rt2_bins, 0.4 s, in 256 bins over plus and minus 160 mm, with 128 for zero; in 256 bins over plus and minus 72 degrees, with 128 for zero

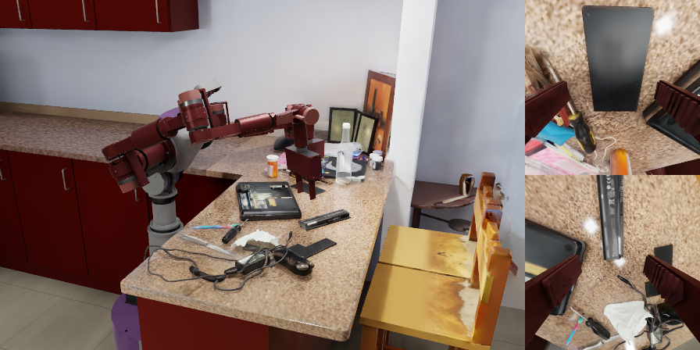R 590 -135 134, 11 6 -99, 75 -66 5, 70. L 497 238 51, 1 0 -100, -48 -88 0, 92. Camera 983 -1678 778, -32 88 -34, 94 34 0

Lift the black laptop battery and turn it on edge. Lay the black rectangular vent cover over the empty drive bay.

0 159 156 86 128 132 130 61 128 128 128 128 128 128 0
